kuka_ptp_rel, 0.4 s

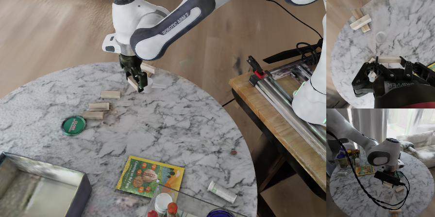R joints -20 33 -13 -100 12 133 -50, 569 -339 95, -1 1 -100, -19 98 1, 75. Camera 801 377 871, -28 -57 -78, -90 43 0

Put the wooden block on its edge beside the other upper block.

PTP_REL {A1 -5.27, A2 -0.39, A3 0.38, A4 -0.63, A5 -0.22, A6 -0.11, A7 -12.17}
GRIP(35.1)
